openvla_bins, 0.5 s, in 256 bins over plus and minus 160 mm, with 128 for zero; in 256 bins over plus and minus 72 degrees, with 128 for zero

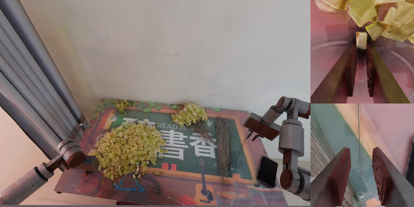R 571 202 879, -1 69 73, 76 47 -44, 22. L -373 380 837, 0 68 73, 100 6 -5, 9. Base. Camera 884, 0 -68 -73

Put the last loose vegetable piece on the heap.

128 128 128 128 128 128 65 131 109 109 128 128 128 13 128 128 128
